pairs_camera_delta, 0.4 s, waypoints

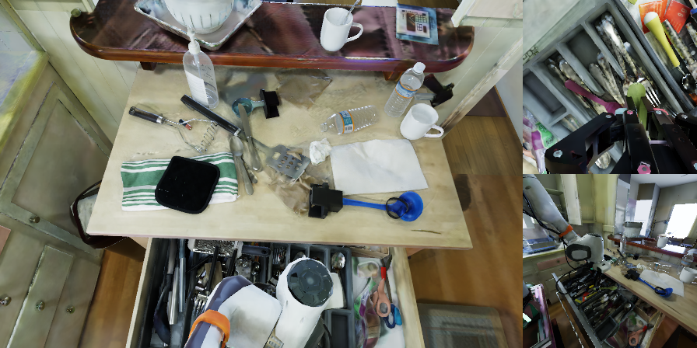R 68 319 747, -1 47 88, -75 -59 31, 13. Camera 802, 1 -46 -89

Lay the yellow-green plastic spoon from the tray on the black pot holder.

position x=-107 y=-69 z=-68 rotation rx=+0.6 ry=-3.5 rz=-6.5 grip=-13
